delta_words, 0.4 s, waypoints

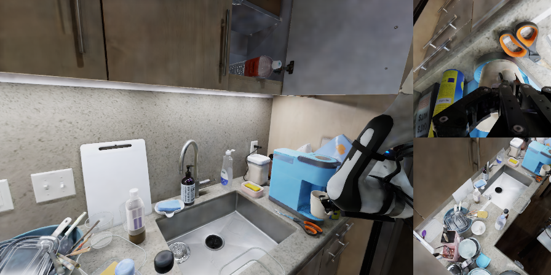R 513 415 599, 8 86 50, -99 0 16, 9. Camera 540, 1 21 98, 100 -3 0

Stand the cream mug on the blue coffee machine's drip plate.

R right 7 down 21 away 37 tipnear 1 close 8
